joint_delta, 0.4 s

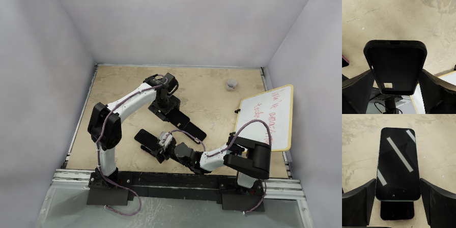R joints 73 100 29 57 13 3, 160 92 78, 50 83 -26, 86 -51 0, 72. L joints -37 111 95 -61 0 -88, 316 28 123, 16 -13 -98, 77 -61 21, 75. Camera -126 7 910, 49 3 -87, 4 -100 -1

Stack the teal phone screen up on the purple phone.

R502505479490491503459 L420633629431489419459
